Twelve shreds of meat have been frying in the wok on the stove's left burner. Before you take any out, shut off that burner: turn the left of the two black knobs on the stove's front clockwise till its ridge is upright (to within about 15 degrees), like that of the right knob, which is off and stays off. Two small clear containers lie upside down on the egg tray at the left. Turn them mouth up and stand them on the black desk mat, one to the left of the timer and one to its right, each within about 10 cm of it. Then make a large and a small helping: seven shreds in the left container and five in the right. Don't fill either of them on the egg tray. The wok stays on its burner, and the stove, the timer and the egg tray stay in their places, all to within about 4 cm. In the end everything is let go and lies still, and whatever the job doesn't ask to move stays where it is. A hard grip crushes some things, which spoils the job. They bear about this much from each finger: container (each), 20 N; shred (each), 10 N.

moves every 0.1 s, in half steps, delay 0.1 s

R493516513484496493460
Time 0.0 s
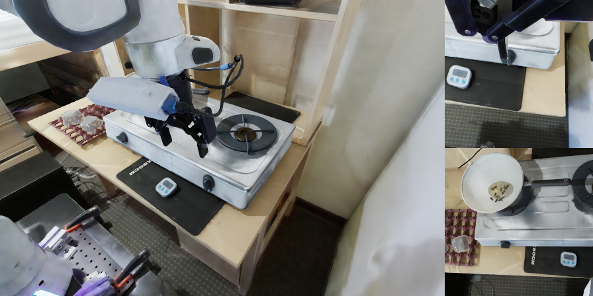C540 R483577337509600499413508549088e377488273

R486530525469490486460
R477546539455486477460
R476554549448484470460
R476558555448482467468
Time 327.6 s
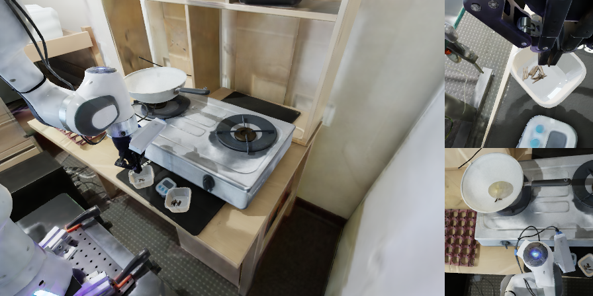C540 R429640384500600500465500406007e401485317

R496498501
R494498500
R496498499
R496498499
R496498499
R496498499
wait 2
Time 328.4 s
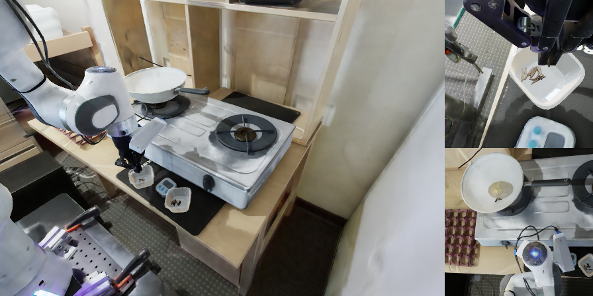C540 R428640384500600500466500406007e401485317

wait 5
R499512496
R500526494
R501534496
R503542497
R506542500
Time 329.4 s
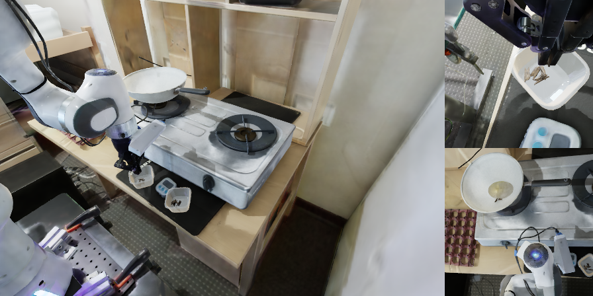C540 R428641383500600500465500406007e401486318

R504538501
R504528504
R503520506
R503514508501498499505
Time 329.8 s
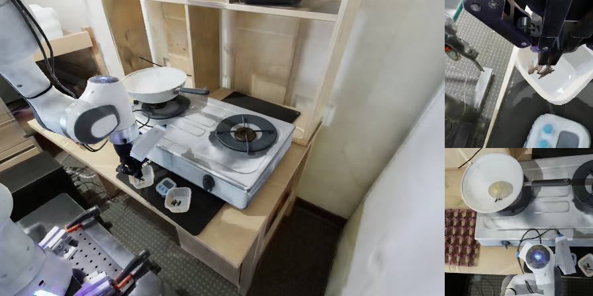C540 R428645382500600500464500407007e401487322

R501510510501498499505
R501510510
R500510508
R500480506
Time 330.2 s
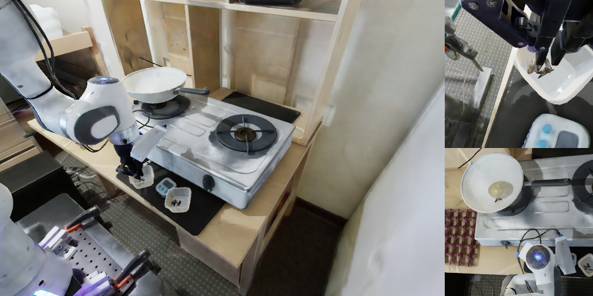C540 R428646382500600500465500406012e401487323

R501448501
R503400511497502500500
R501358518494504503500
R501338547494506503500
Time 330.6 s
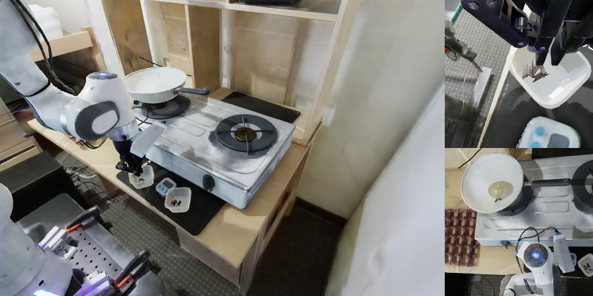C540 R428641384500600500466500406012e401486319

R504336569492508503500
R505354591490510501507
R505376605486510500507
R506398617483512500505
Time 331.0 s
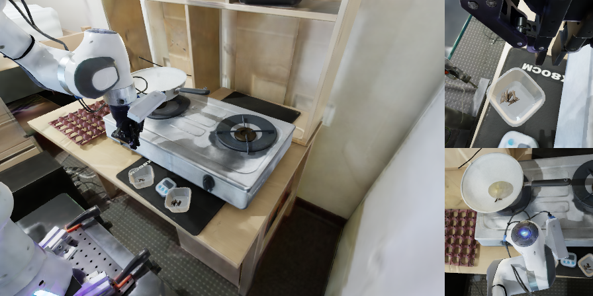C540 R428619396497600499465498407017e398484307

R506412629482512501500
R508422636480514503500
R511428641480514503500
R512436649479514504500
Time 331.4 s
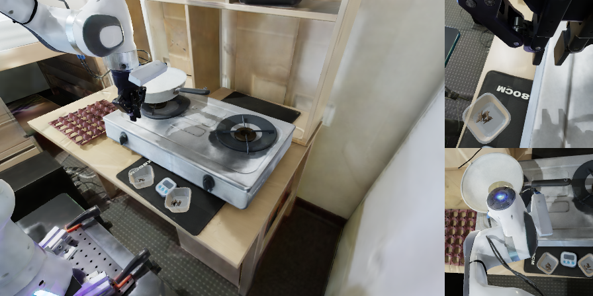C540 R427605412496600496463495407020e398484313

R513442653479514504500
R513456658477516503500
R513468664476516504500
R513492667476518504500
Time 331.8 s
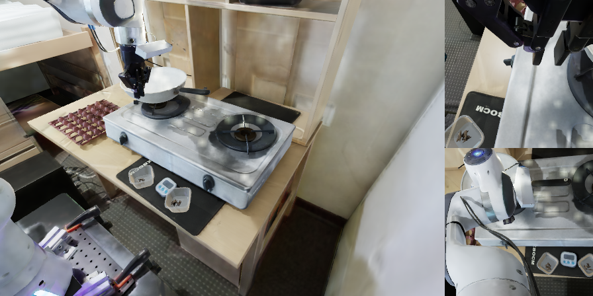C540 R426595436492599489459487410020e400492333

R516508664475518503500
R519514622480514500500
R523526615483514500500
R525528608486516500500
